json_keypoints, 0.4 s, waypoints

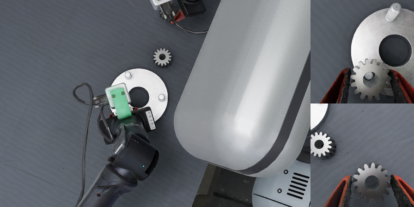R 293 -231 71, 33 31 -89, 69 -72 0, 42. L 300 22 48, 30 -37 -88, -78 -63 0, 42. Camera 189 119 960, 6 -16 -99, -93 -36 0
{"right": {"points": [252.8, -268.9, 177.6, 271.3, -208.9, 70.7, 314.0, -253.7, 70.9]}, "left": {"points": [263.9, 66.4, 153.5, 275.8, 3.1, 47.7, 323.9, 41.8, 48.0]}}

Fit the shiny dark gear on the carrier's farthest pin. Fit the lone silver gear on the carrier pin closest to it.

{"right": {"points": [252.8, -268.9, 177.6, 275.5, -213.3, 70.7, 310.0, -249.5, 70.9]}, "left": {"points": [266.0, 66.5, 135.2, 282.4, 6.5, 29.6, 321.0, 37.6, 29.6]}}
